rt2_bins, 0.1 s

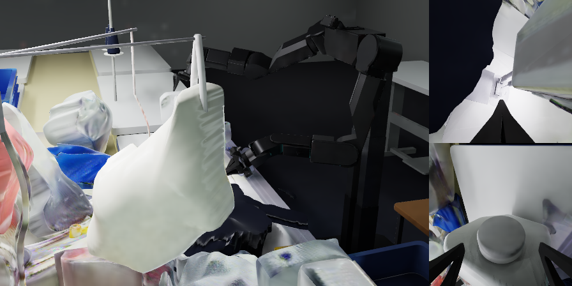R 535 -574 216, 45 23 -87, -89 0 -46, 92. L 513 41 54, 80 -17 -57, 15 -87 47, 0. Camera 1052 1840 859, -25 -91 -34, -96 27 0

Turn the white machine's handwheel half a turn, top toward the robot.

0 130 128 126 127 128 129 22 129 128 128 128 128 128 255
